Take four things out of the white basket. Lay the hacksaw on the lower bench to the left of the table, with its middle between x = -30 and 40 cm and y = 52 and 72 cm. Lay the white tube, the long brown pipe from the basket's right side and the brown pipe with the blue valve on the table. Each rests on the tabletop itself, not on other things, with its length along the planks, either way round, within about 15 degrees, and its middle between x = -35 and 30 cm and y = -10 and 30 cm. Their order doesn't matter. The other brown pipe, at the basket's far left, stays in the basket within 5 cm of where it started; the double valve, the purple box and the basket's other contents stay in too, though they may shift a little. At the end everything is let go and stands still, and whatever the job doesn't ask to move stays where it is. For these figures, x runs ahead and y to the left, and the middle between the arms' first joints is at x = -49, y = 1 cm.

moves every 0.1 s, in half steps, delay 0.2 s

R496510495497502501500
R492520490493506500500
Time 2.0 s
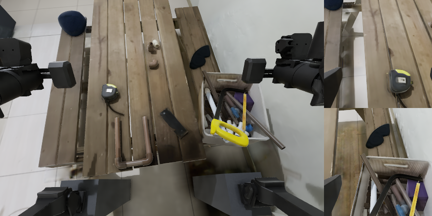C566 R577596327496567574600502503086 L423593322499564576600499503085

R482542479486512500492
R475556472483516501492
R466582460476522501490
R460596454470528503492
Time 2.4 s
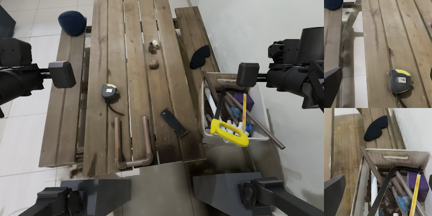C566 R574602324500572569600502497077 L423593322498565576600499503085

R458604450466530502487
R456606449465530504494
R457608452466528502485
R460608454468528502495
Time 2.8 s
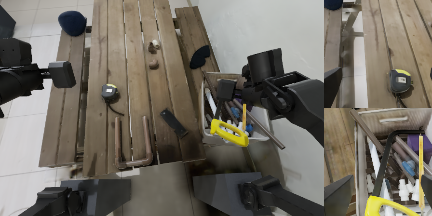C566 R566620314512585552598500479057 L423593322498565576600499503085

R475606472476522501491
R486606489483516501500
R500594504490508501500
R504578512494504501500
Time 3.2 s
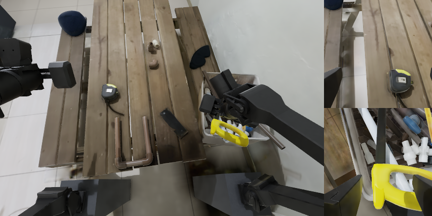C566 R560641307519593532592494462043 L423593322498565576600499503085

R506552513
R505536510
R503516507
R501504503
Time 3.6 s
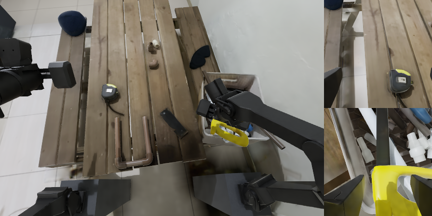C566 R561655308519594528591493459043 L423593322498565576600499503085

hold
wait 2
R501510506501500503500
R505522510500500504500
R514550523499502509500
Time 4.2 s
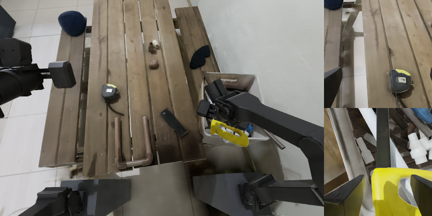C566 R562657309519594528591493459043 L423593322498565576600499503085

R519570530499504513500
R519574530500504512500
R515568526500502507500
R508552517
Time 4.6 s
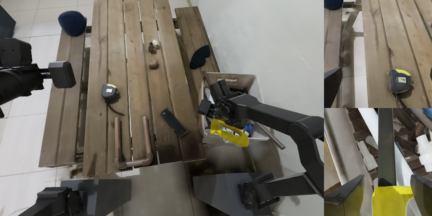C566 R564667314513595527590500457043 L423593322498565576600499503085

R507540511
R502522504500500500460
R502510497498500499460
R499504494498500499472
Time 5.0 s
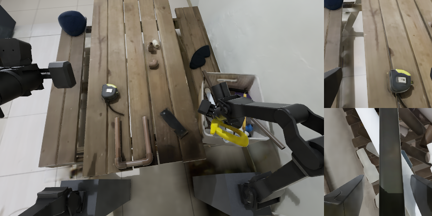C566 R566676318512595528590502457035 L423593322498565576600499503085

R501504494497500501482
R499504497497500501483
R502504497498502499483
hold
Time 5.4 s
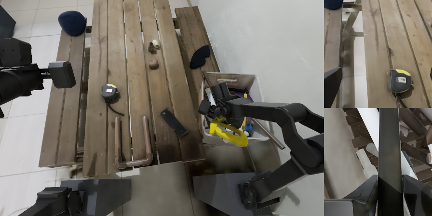C566 R566677318511595529590502457018 L423593322498565576600499503085

R500502496
R500502496
R500502496
R501502498
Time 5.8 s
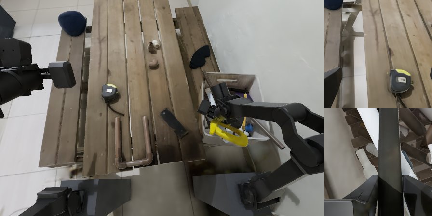C566 R566677318512595529590502457018 L423593322498565576600499503085

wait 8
R499490497
R499476497
R498450496500498500490
R496426500
R491408504514492497490
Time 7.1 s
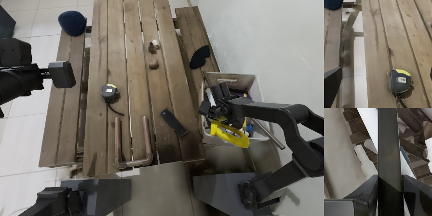C566 R566674316512596526590501457018 L423593322498565576600499503085

R486402500520486494490
R478388501533474488490
R471376501544466485490
R452386498544460485490
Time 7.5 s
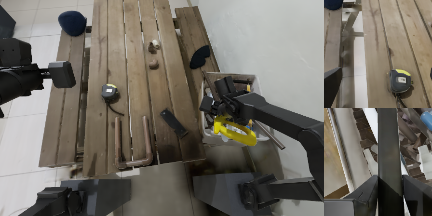C566 R564658315512593535593502463018 L423593322498565576600499503085

R434400497541458488490
R411438485525460494490
R393464478514462497490
R377482475507464500490 L510508499494496499500
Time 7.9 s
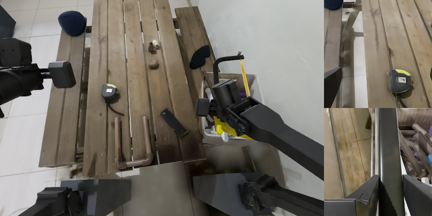C566 R553639314505580560600500491017 L423593322498565576600499503085

R371490476506464501490 L522516499489492495500
R368494474503464502490 L543532496478480493495
R368492474503464502490 L560548495469472490495
R368492474503464502490 L584562493456464487491
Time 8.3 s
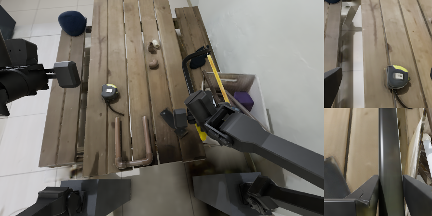C566 R530637308490577563598499518017 L426596322497569572600497507084

R368492474502464501490 L596574489450458483500
R369494473501464503490 L606578488445456482489
R369494473502464504490 L603578489447454483500
R389492478503470502490 L591566490455462486491
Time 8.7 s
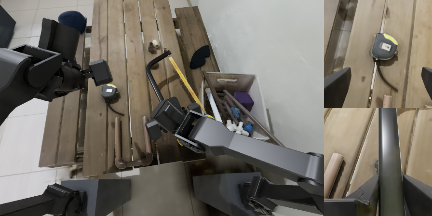C566 R504637303475578558591499542017 L444608319487588545594496534069

R406490481502474501490 L579558490461468487500
R435490488501482503490 L553536495473478490500
R457492494501488503490 L535524496483484494500
R479494499 L517510499492494497500
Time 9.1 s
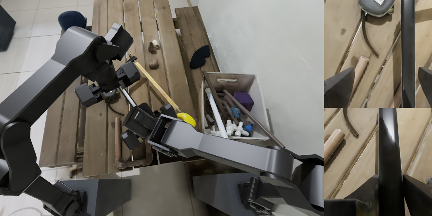C566 R484638298463578551580499559017 L460621317487598513582503557061

R490490501 L504504500
R496490502
R496490502
R495490504
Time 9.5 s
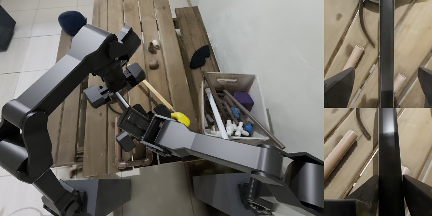C566 R480639297461578549578499563017 L464624317488599507579506561061

R495490504
R499492502
R499494502
hold
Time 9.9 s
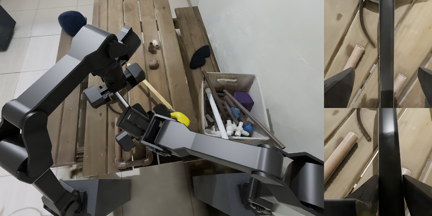C566 R480638297461578549578500562017 L463624317488599507579506561061

hold
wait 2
L505510496498500499496
L509520494
L516540486499498497487
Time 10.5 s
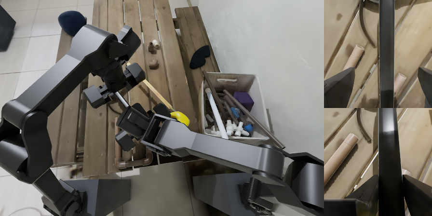C566 R480638297461577550578500562017 L463624317488599507579506561060

L523558479498498496494
L522564476497498498491
L521562478
L515546483
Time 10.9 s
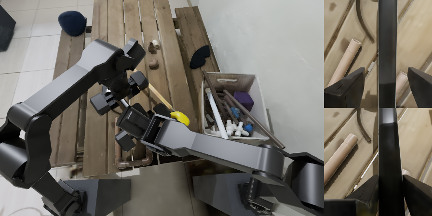C566 R480638297461577550578500562017 L466633314489599505579506561044

L509532489
L505512496500500500460
L501504498500500500460
L500500500500500500473
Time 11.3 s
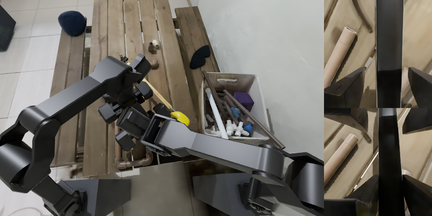C566 R480638297461577550578500562017 L469641310489599505579506561035

L500502500498500499482
L500500500500500500482
L502500501500500500482
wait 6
R500500500502500501531
R500500500500500500531
R501500498500500500528
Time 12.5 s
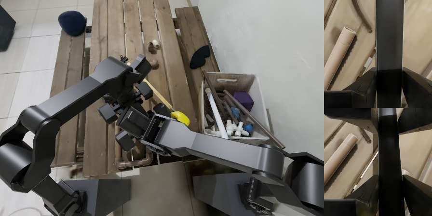C566 R480638298461577550578500562018 L469641310489599505579506561019

R500502500500500500507
R503508499
hold
hold
